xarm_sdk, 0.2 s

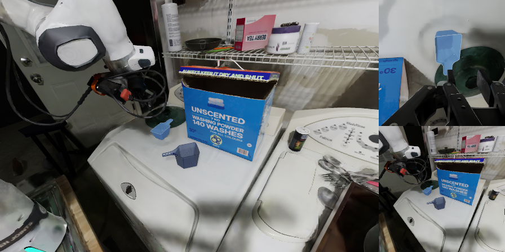R 456 -7 188, 32 21 -92, -19 97 15, 36. Camera 199 -485 436, 58 59 -57, 67 -73 -7
arm.set_servo_cartesian([456.2, -6.6, 188.0, 170.5, 20.4, -172.0])
arm.set_gripper_position(342)

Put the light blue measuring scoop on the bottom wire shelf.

arm.set_servo_cartesian([482.6, -20.6, 156.2, 168.5, 24.8, -173.8])
